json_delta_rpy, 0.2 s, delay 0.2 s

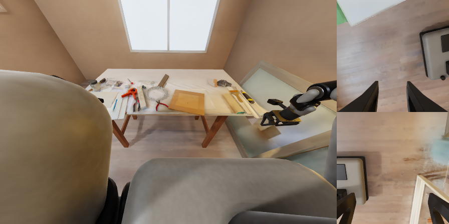R 386 -512 77, 16 0 -99, 0 -100 0, 77. L 383 462 78, 10 -2 -100, -26 -97 0, 30. Base. Camera 64 60 501, 70 0 -72, 1 -100 1

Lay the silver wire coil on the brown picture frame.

{"left": {"grip": 0.32}, "base": {"forward": 9.3, "left": -2.9, "turn_left": 0.4}}
